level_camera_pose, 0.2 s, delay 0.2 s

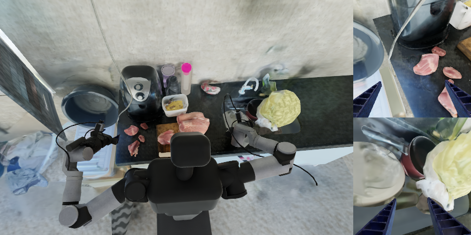R 485 1150 637, 45 59 68, 81 -59 -2, 52. L -404 1041 510, 27 58 76, 94 0 -34, 103. Camera 1222, 0 86 51, 100 1 0
R621788409545559568581441498052 L399760378527558576594500466103

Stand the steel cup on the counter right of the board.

R625803406555576535576437518050
